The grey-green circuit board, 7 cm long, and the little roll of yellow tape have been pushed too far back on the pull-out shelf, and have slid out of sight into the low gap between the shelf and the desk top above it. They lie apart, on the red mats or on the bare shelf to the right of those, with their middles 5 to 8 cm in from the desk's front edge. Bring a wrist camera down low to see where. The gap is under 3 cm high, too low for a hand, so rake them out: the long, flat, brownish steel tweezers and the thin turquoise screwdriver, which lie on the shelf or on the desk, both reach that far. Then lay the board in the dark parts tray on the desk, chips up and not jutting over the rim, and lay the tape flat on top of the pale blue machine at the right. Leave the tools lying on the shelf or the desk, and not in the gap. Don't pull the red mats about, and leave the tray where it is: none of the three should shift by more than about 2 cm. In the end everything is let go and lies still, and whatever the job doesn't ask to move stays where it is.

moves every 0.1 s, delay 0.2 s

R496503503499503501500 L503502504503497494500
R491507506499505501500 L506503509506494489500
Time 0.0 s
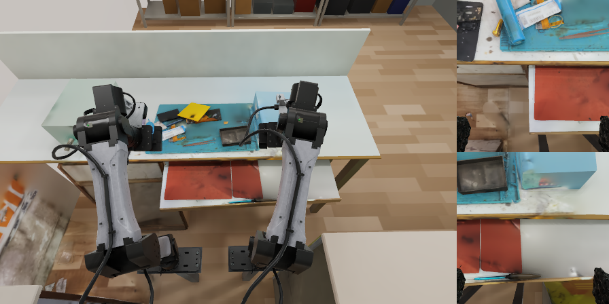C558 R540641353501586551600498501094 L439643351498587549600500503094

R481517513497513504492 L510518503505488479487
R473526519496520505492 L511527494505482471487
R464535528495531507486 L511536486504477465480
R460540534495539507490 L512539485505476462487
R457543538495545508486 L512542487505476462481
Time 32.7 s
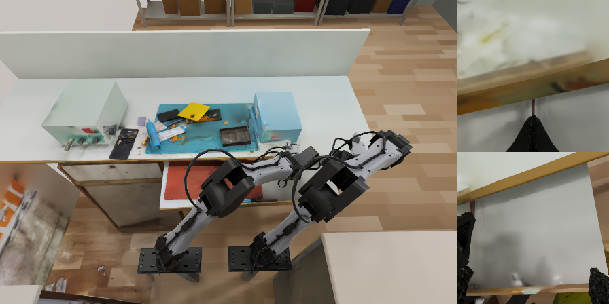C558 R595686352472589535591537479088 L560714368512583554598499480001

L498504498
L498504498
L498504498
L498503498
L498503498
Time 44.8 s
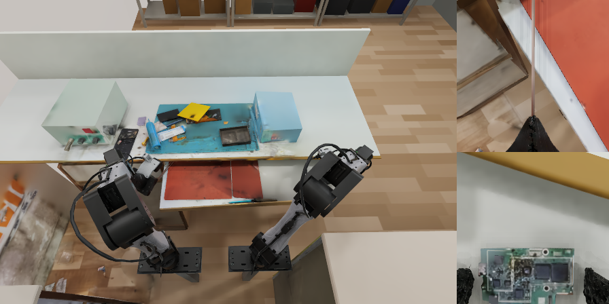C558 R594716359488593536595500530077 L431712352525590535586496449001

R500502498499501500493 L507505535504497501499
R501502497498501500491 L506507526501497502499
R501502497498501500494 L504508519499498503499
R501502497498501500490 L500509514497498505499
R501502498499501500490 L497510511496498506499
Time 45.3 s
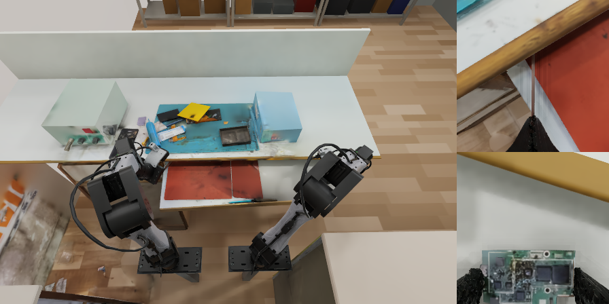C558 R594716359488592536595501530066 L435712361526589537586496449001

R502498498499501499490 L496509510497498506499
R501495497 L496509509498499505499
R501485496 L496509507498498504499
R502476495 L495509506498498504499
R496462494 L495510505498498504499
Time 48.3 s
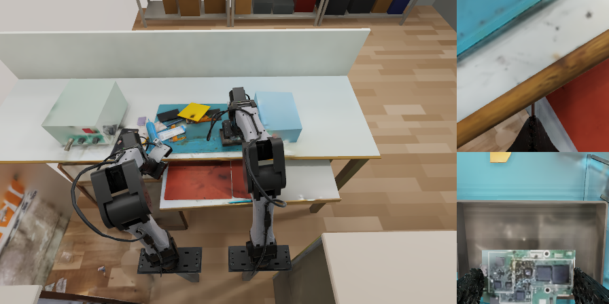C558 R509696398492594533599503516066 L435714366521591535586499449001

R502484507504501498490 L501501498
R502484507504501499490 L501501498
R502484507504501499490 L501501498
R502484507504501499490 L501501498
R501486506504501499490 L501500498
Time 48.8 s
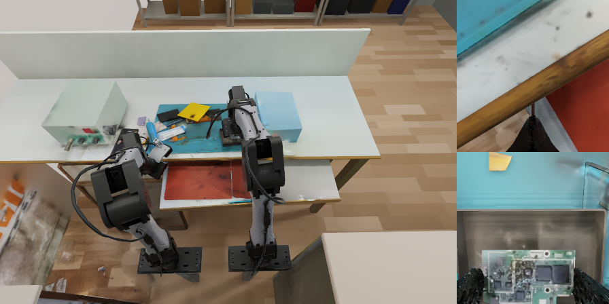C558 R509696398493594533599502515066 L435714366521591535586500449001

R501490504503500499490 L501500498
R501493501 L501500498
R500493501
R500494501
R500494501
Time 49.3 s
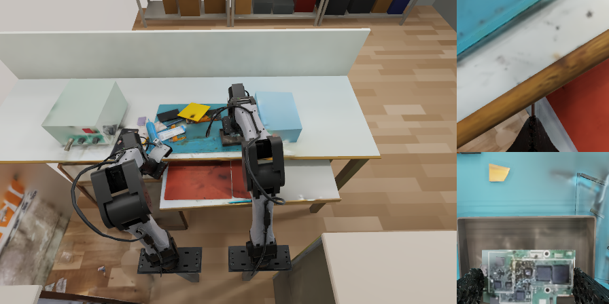C558 R509694400494594535599501514066 L435714365521591535586500449001

R500495501
R500495501
R500495501
R500496500
R500496500
R500496500
R500496500
R500497500
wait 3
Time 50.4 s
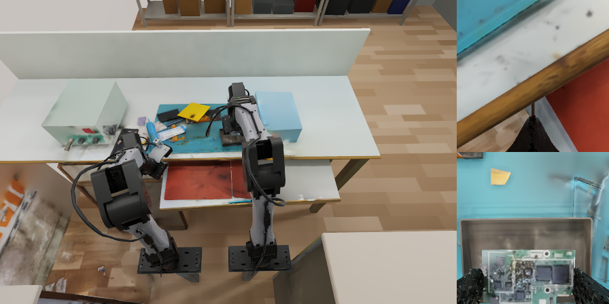C558 R509692400494593536599501514066 L435714365521591535586500449001

hold
R499503500 L500499503502502500499
R499505500 L500498505503504501499
R499510499 L503499500501507500499
R499516499 L506500496499510499499
R499523498 L507500495499513499499
R498526499 L509500495498516498499
R498524501 L511500495498519497499
R498521504 L513499495498521497499
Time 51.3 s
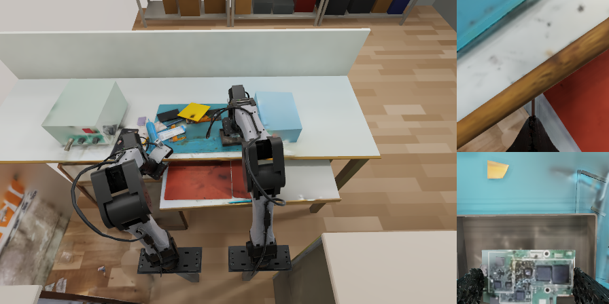C558 R510696399494594535599501514066 L435714365521592534582502443001

R498519505 L515499495498523496499
R498518505 L516499494497524495499
R498518503 L516498495497524494499
R498519502 L517498494498524493499
R499520500 L519498492498524493499
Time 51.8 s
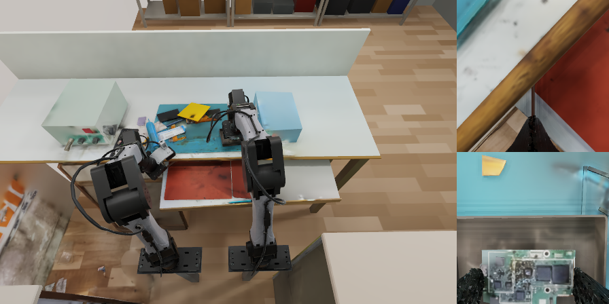C558 R509699400494593537599501515066 L435714365524593527567504426001

R499519500 L519498492497524493499
R499519499497499500514 L519498493497524493499
R499518499497499500513 L520498493497524493499
R499518499497499500509 L521498493497522493499
R498518499 L521498493497521493499
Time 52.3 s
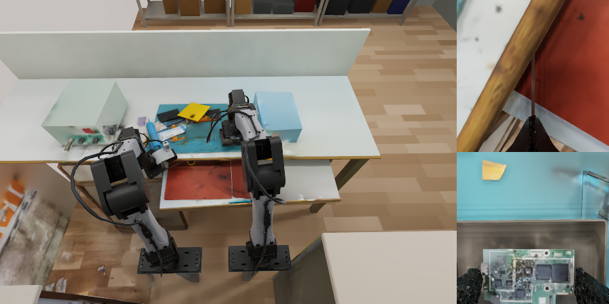C558 R509699400494592538599501515078 L436714365529594520547504412001

R499514498 L520498492497518493499
R499510498497499500500 L519498491497516493499
R499497497 L518498488497513493499
R499486497 L517498486498510493499
R498473490498501501500 L516498486498507493499
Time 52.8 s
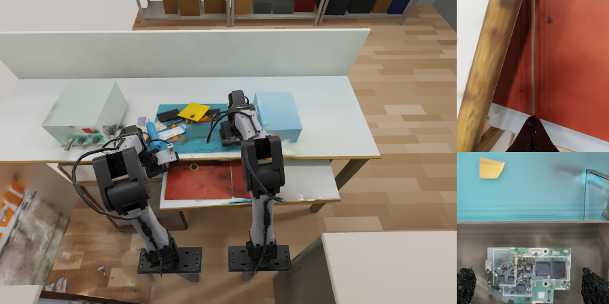C558 R509700400494592538599500515078 L439714364532594513530503405001

R497462485498502502500 L515498486498505493499
R495467460498506507488 L515498485498504493499
R493470439498510511488 L516498484497504493499
R488476421498514515484 L516497484496504493499
R481482420498516518491 L515497484495504493499
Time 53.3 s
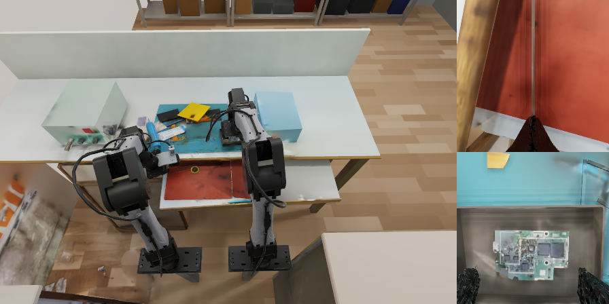C558 R510695391494594535599502512067 L440715363532594513526504404001

R467486427498517520493 L513496483495504493499
R457486435498519521500 L511495481494504494499
R453485448498519521500 L507490478493504493499
R455485456498519520500 L503486478493505493499
R464488465497518517500 L496477479493503492499
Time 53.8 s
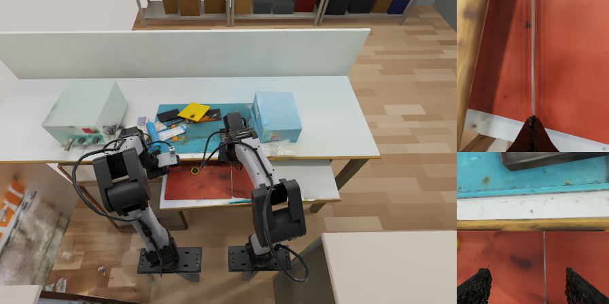C558 R499690361483593534598520497056 L440715361533594510524502403001

R470490470497517515500 L488468482494501491499
R479492480498514512500 L493466476485497490499
R487493486498512509500 L504469467476495488499
R493494493499509507500 L518480459469495487499
R497494496500506505500 L525490455464494487499
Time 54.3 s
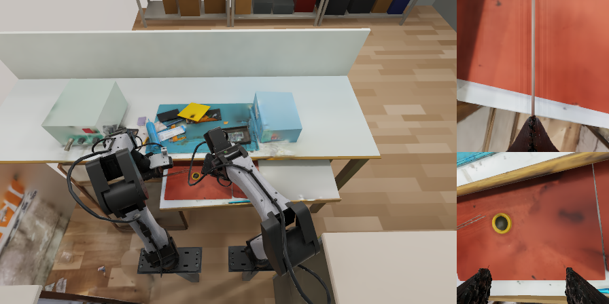C558 R488688349475591534593532483056 L436707354538592500525489404001

R498495497500504504500 L525495460467495488499
R499494498501503504500 L523495468471495490499
R498494498501503503500 L518494480481497492499
R498494498501503503500 L513494488487498494499
R498495499501502503500 L510492493492499495499
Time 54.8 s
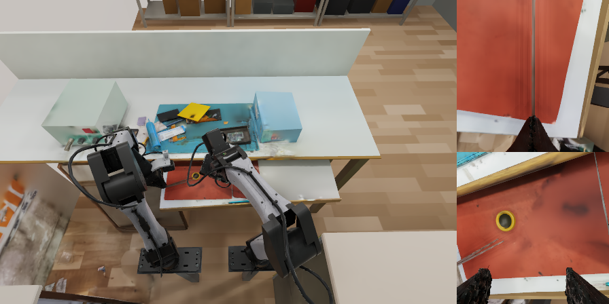C558 R488688349474591534592534479056 L442709342549583473526457414001

R499497499 L508492495493499495499
L508491495494499495499
L507491495494498495499
L507491495494498495499
L508491495494498495499
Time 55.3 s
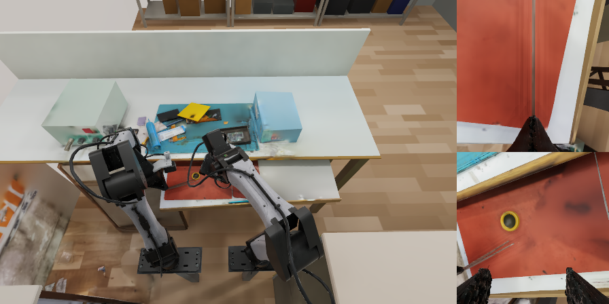C558 R488686349473590535591536478056 L442709341549582471525455415001

L507491496495498496499
L507493497496499496499
L506494498498499497499
L505497499499499497499
L503498500
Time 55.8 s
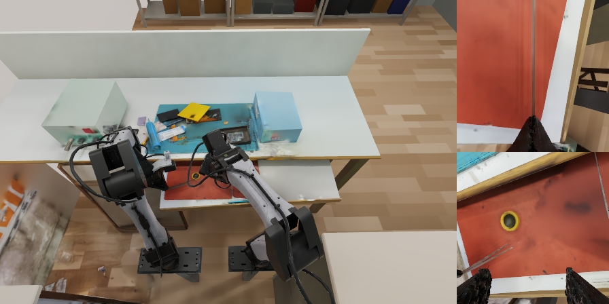C558 R488686349473590535591536478056 L444707340552579468525450417001

hold
hold
hold
hold
hold
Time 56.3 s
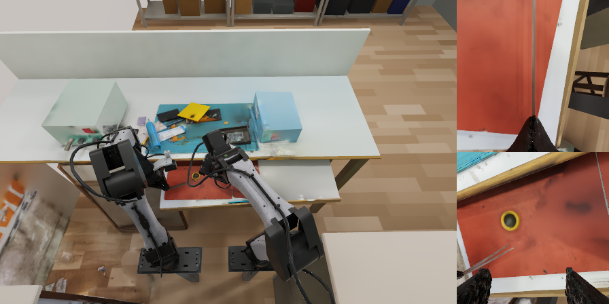C558 R487686348473590535591536478056 L445707340554578468524449417001

L498504503502501502499
L496508506504501502499
L497509504503500502499
L499510502
L499514501
L500517499
L500518499
L500519499
L500518499502500501499
L500517499
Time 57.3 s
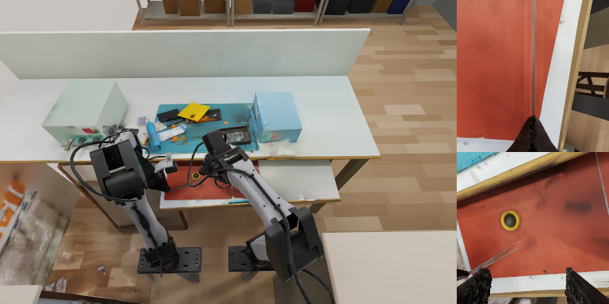C558 R487686348473590535590536478056 L445710339554578468524449417001

L500514499
L500511499502500501499
L499509499
L499507500501500501499
L499507500501500501514
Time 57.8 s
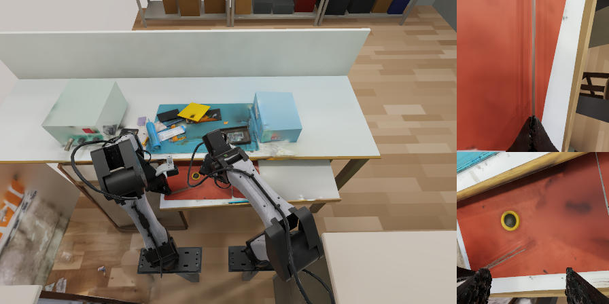C558 R487686348473590535590536478056 L446712338554577467524448418001

L499506500501500501513
L499505499501500501510
L500504498
R498502501500499498500 L499500496500501500500
R495504501501498496500 L498496494499502500500
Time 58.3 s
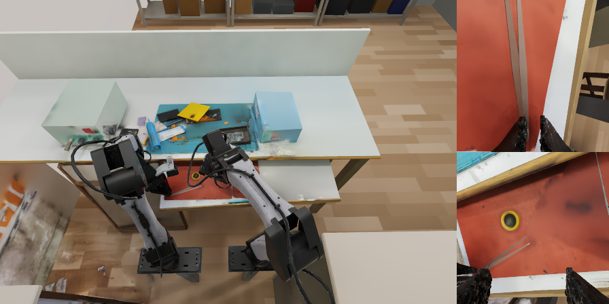C558 R487686348473590535590536478056 L446712338554577467524448418013

R488510503502495492500 L496487492498501500500
R482515505504493487500 L495477491497500500500
R475524509506491479500 L489467498502494502500
R470528513508490474500 L482460505507488505500
R469529520511489472500 L474456512516476509508
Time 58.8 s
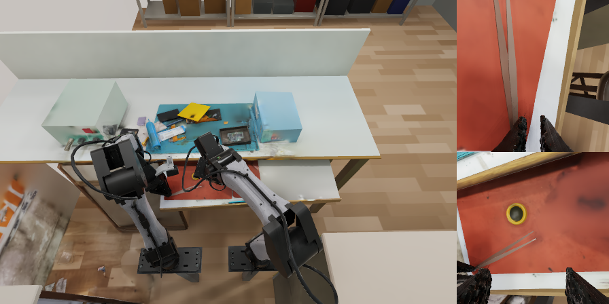C558 R481690346476591533595530487056 L446709336556575464524444420013

R470527528513490474500 L470454518521468513508
R483527533512494481500 L469455517523463514510
R494528535510497487500 L469460517523462514507
R501525532509500492500 L468464517523462513510
R503524529507500494500 L465465518524461514507
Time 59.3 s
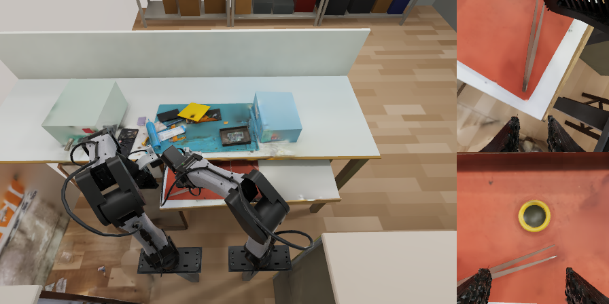C558 R468705350493593537600506503056 L435692339551586501559466427026

R506523523505501494500 L465466517524464514508
R509524518503501494500 L466466516523467515505
R509523513502501493500 L474473513519477513505
R510521511502500493500 L480480510515486511500
R510518509502500493500 L485488509511493509500
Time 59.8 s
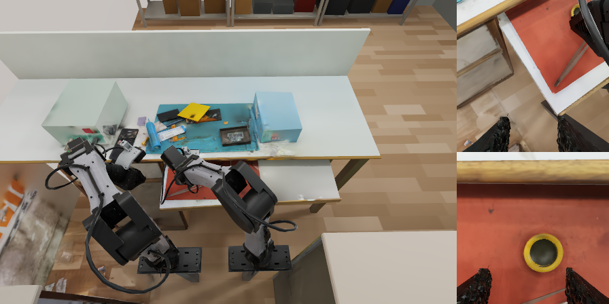C558 R466711356493591542600506504056 L426679340530589536588489454038

R511516508501501493500 L487493509509496508500
R511513507501501493500 L488494510509497508500
R511512506501501493500 L488494510509497508500
R511510505501501493500 L487493510509498508500
R512511504500501493500 L487493510509498508500
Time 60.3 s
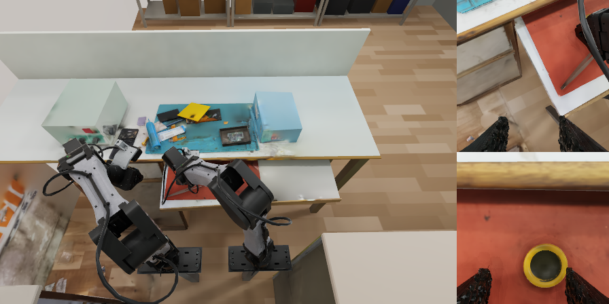C558 R466713358492590543600507504056 L426678340527588538590490459039

R512511504500501493500 L488493510508498508500
R512511504500501493500 L490496509507499506500
R510509503500501494491 L492498508505500504500
R507505502500501496491 L494499505503500503500
R504502501500501498495 L496500503
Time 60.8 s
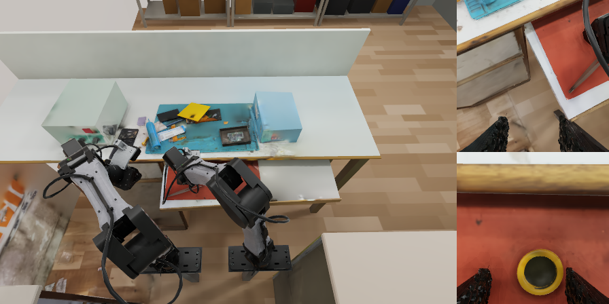C558 R468715359496590543600503504052 L424677341522587544591497460039

R503502500 L499500501
R503502500
R503502500
R503502500500500498492
R503502500500500498492
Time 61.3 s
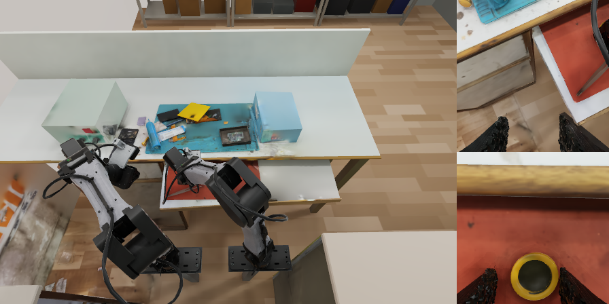C558 R468715359496590543600502504047 L422676342520587546592500460039

R503502499500500499489
R502502498499500499493
R502503498499500499491
R502503497499500499494
R502503497499500499491
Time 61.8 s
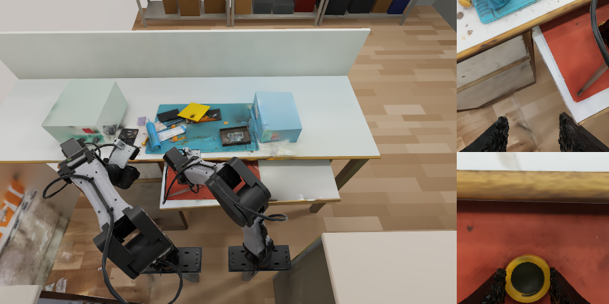C558 R468715359497590544600502504032 L422676342520587546592500460039

R502503497498500499491
R502498497499500499492
R501494497
R501484497
R501474496
R504458496
R505442497
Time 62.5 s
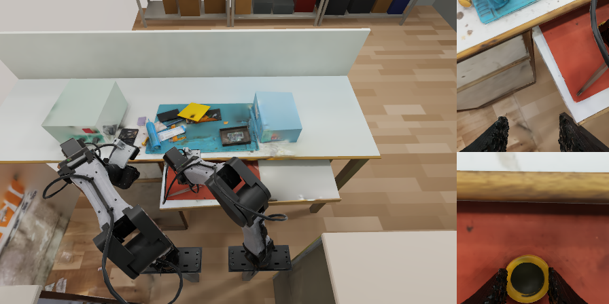C558 R469715359499590543600500503031 L422677342520587546592500460039

R516424503503500504490
R528415507504499506490
R541415507504499505490
R546419503502497504490
R545429505500496505490
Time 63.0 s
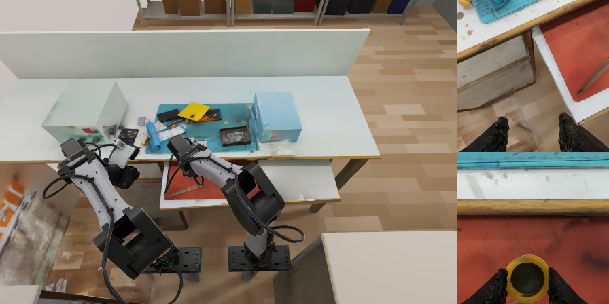C558 R481695362503590544600497499031 L423676342520587546592500460039

R545438508499495505490
R544453516500495506490
R542465521501495506490
R538474527502495507490
R535480534504495507490
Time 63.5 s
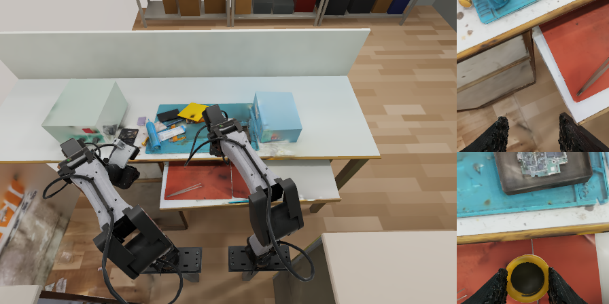C558 R507679369509591541600494492031 L423676342520587546592500460039

R533486540504496507490
R533488543505496507490
R533484547507496507490
R533482549508497507490
R533481550509497506490
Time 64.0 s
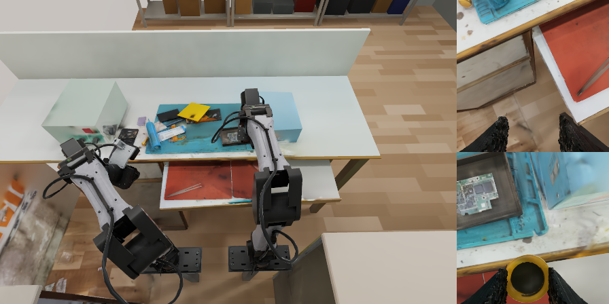C558 R529680382511593536599494486031 L423676342520587546592500460039

R534482549509497506490
R530483544508497505490
R527483540507497505490
R518483533507497505490
R512483529507497506490
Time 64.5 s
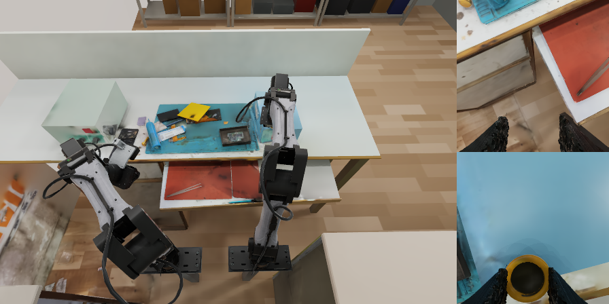C558 R550680400513592537598494480031 L423676342520587546592500460039

R503483521506496506490
R498482518507496506490
R492483513506495505490
R488483511507495505490
R487482511507495505490
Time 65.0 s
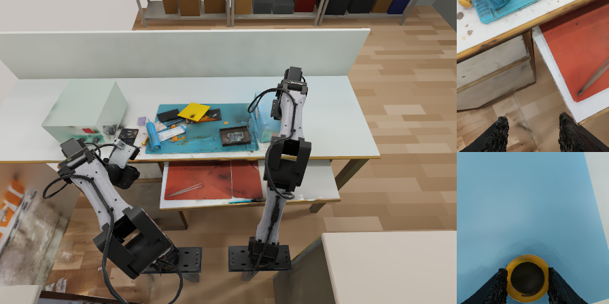C558 R557680405513592537598495479031 L423676342520587546592500460039

R487482511507496505490
R487482511507496505490
R488482512508496505490
R489485511507497505490
R491489508505497504490
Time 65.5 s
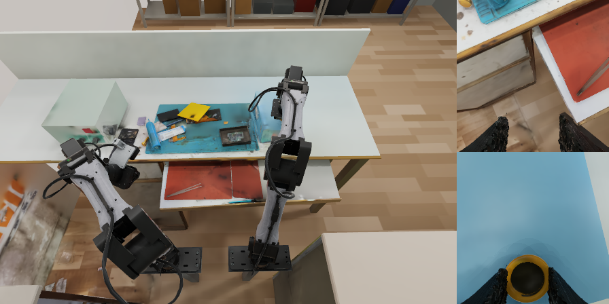C558 R556679406511592539598496480031 L423676342520587546592500460039

R494491506504498502490
R496494504503499501490
R498497501
R499497501
R500498501
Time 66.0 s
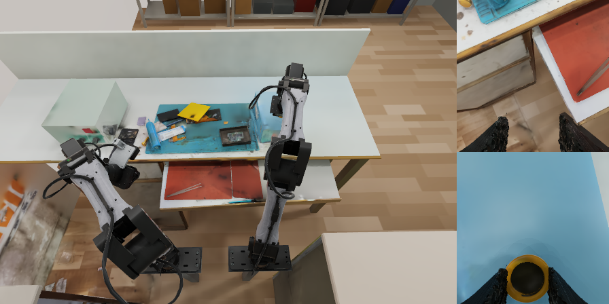C558 R554677408507591542598501482031 L423676342520587546592500460039

R501497501
R501498500
R501498499
hold
R501498498
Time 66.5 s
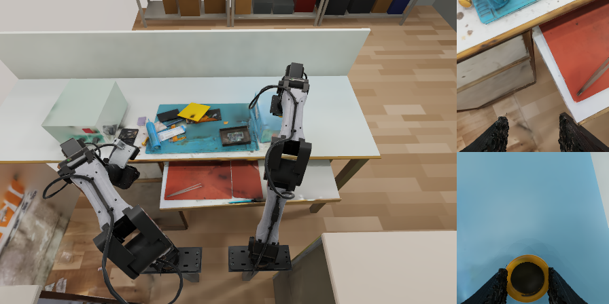C558 R554677408507590543598501482031 L423676342520587546592500460039

R500497499
R500496499
R500496499
R501498498
R501501498499500500490
R501507498497500500490
R500512498495500500490
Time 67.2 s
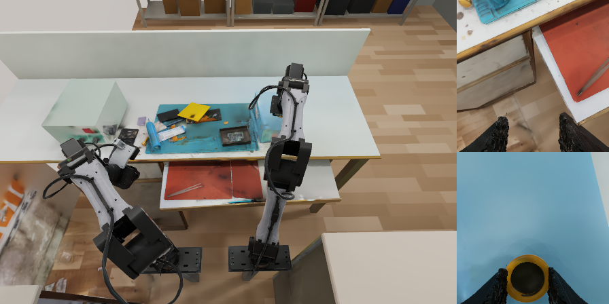C558 R554677408507590543598501482031 L423676342520587546592500460039

R500517498494500501490
R500521497492500501490
R500523498492500501490
R500525499493500501490
R501526499493500501490
R501527499493500501490
R501527500493500501490
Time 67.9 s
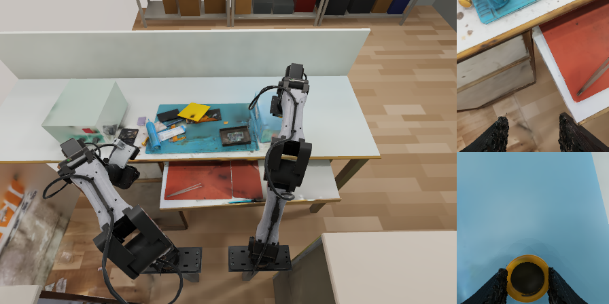C558 R554677408507590542598501482031 L422676342520587546592500460039

R501527500493500501490
R501526500493500501515
R501526500493500501515
R501525500493500501511
R501522500494500501500
R501509499496500500500
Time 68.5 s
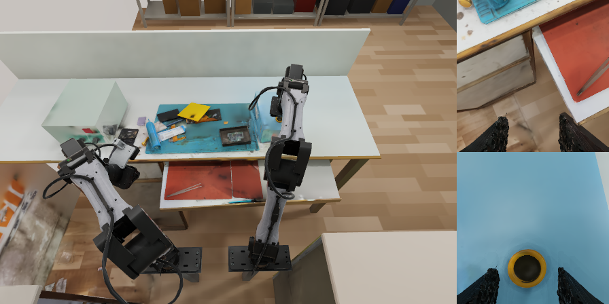C558 R554680408506592540598501482045 L422676342520587546592500460039

R500496498
R500485498
R501477498
R501469490
R500467481
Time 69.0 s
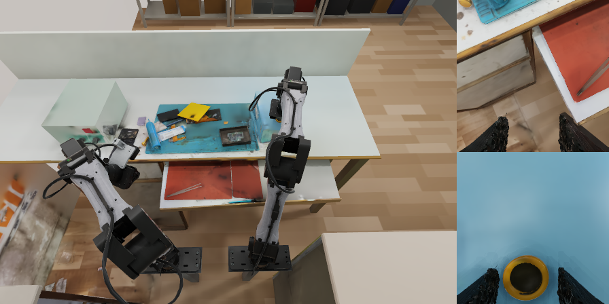C558 R554680409506592538598501482045 L422676342520587546592500460039

R499476459498499500500
R499477444
R500473430503498499500
R503464435509498498500
R503465445511497497500
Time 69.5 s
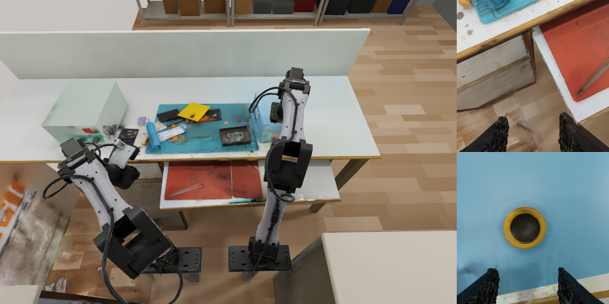C558 R553678393504595529598501483045 L422676342520587546592500460039

R500472454510497498500
R499480465508496499500
R498485470507496500500
R498486479506497500500
R497486485506497500500
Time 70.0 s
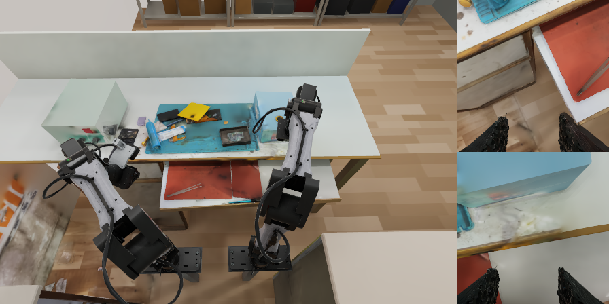C558 R556672372507594534599499483045 L422676342520587546592500460039

R497486493506497500500
R497488496506498501500
R498488498506499501500
R498488498505499501500
R498488498506499500500
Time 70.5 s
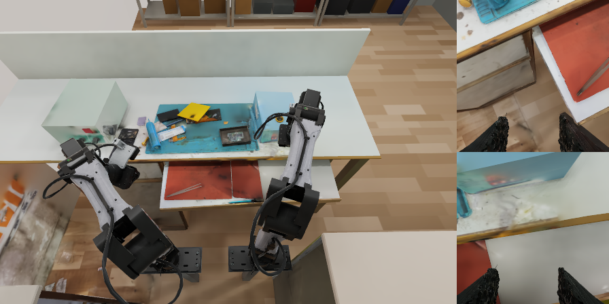C558 R556671369506593535599499485045 L422676342520587546592500460039

R497488498506499500500
R498489499505499500500
R499492501503499500500
R500497501
hold
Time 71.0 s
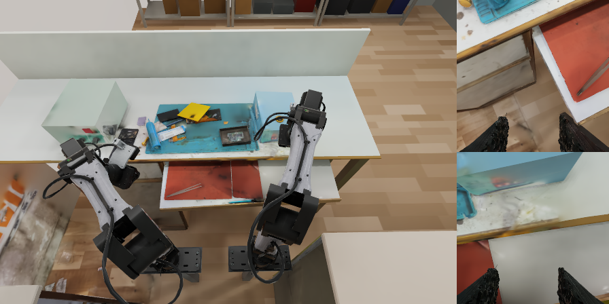C558 R555668368505592539599500486045 L422676342520587546592500460039

hold
hold
hold
hold
hold
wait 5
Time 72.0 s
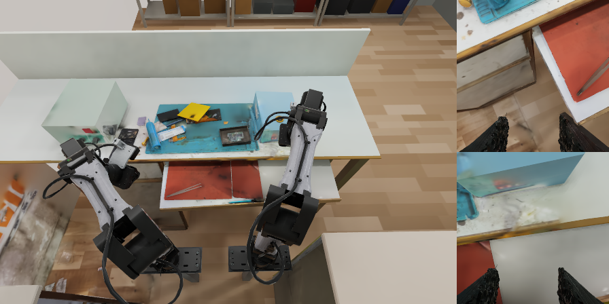C558 R555668368505591540599500486045 L422676342520587546592500460039

R500502500
hold
hold
hold
hold
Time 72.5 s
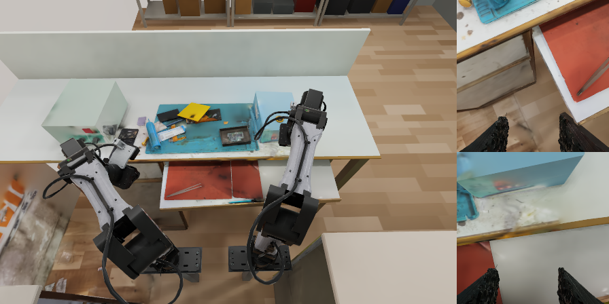C558 R555668368505591540599500486045 L422676342520587546592500460039

hold
hold
hold
hold
hold
